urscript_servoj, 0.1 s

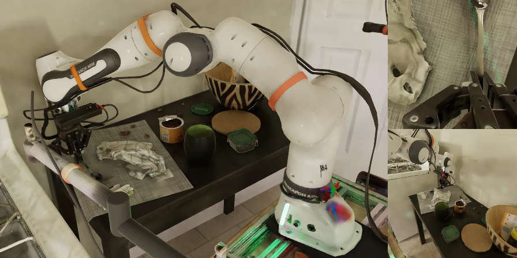R joints 12 62 13 -60 -8 110 28, 664 263 31, -24 1 -97, 9 100 -2, 11. Camera -427 846 871, 60 -61 -53, -72 -70 0
servoj([0.2120, 1.0864, 0.2283, -1.0556, -0.1322, 1.9128, 0.4880])
rq_move(225)

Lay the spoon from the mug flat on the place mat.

servoj([0.2297, 1.1301, 0.2315, -1.0077, -0.1325, 1.9278, 0.4936])
rq_move(255)
